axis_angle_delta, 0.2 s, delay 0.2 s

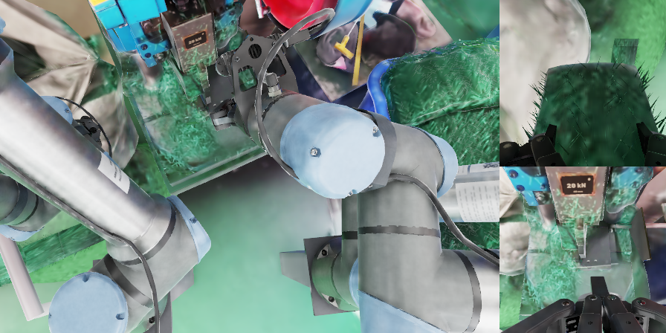R 314 -19 293, 58 21 -79, 34 -94 0, 0. L 342 445 -48, 2 40 -92, -94 -31 -16, 64. Camera 67 9 791, 25 -7 -97, -10 -99 5

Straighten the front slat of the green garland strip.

right position: 0.0 0.0 0.0; rotation: 0.48 -0.78 0.41 0.1; gripper: 0.0
left position: 0.2 -0.7 0.2; rotation: -0.94 -0.28 -0.20 4.5; gripper: 2.3
